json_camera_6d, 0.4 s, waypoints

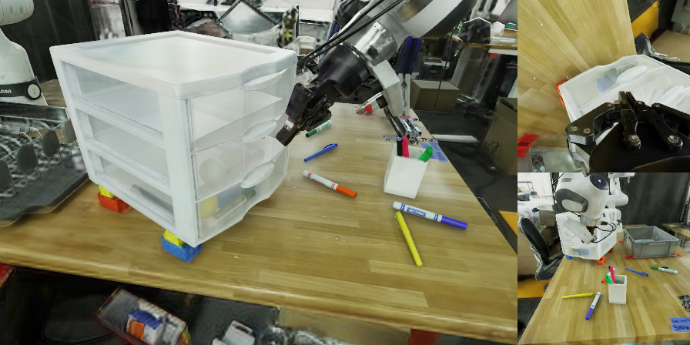R 47 -63 544, -63 74 23, -47 -14 -87, 0. Camera 415, 3 -84 -54
{"arm": {"position": [0.047, -0.063, 0.544], "rotation": [0.609, 0.658, -0.442, -0.475, -0.143, -0.868], "gripper": 0.000}}

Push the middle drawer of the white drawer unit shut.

{"arm": {"position": [0.068, -0.054, 0.541], "rotation": [0.621, 0.646, -0.444, -0.495, -0.116, -0.861], "gripper": 0.038}}
